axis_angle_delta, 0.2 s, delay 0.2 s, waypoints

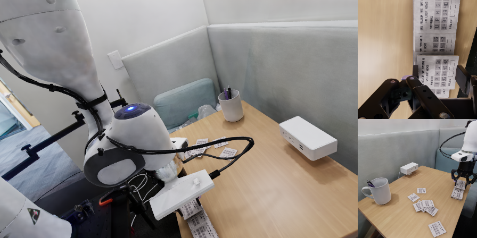R 343 -19 35, -1 2 -100, -100 0 1, 54. Camera 379 -370 503, 11 87 -49, 87 -32 -37

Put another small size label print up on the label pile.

position: 0.3 -0.2 -0.4; rotation: -0.79 0.18 0.59 0.4; gripper: 3.8
